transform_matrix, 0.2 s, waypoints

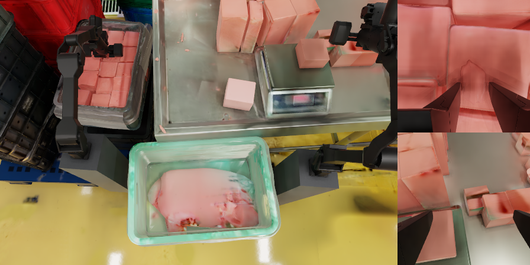R 355 -445 270, 77 -2 -64, -2 -100 0, 86. L 551 502 -225, 23 2 -97, 8 -100 0, 26. Camera -246 -2 916, 35 1 -94, 7 -100 1
right matrix: 0.642 -0.023 0.767 0.355 -0.017 -1.000 -0.016 -0.445 0.767 -0.002 -0.642 0.270; gripper: 0.086
left matrix: 0.969 0.084 0.233 0.551 0.082 -0.996 0.017 0.502 0.234 0.003 -0.972 -0.225; gripper: 0.026

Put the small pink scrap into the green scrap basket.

right matrix: 0.641 -0.023 0.767 0.355 -0.016 -1.000 -0.016 -0.445 0.767 -0.002 -0.641 0.270
left matrix: 0.969 0.085 0.231 0.550 0.083 -0.996 0.019 0.502 0.232 0.001 -0.973 -0.213; gripper: 0.021
